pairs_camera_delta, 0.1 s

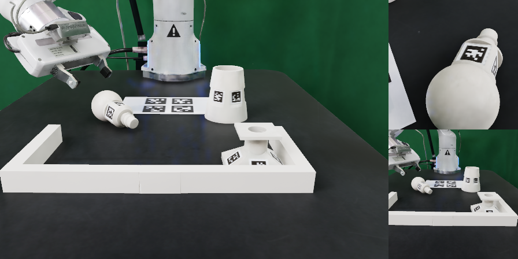R -199 -102 715, 69 72 -7, -42 31 -85, 79. Camera 240, 2 -94 -35

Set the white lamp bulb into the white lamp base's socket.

position x=+12 y=+22 z=+4 rotation rx=-0.1 ry=+0.0 rz=+0.1 grip=+1
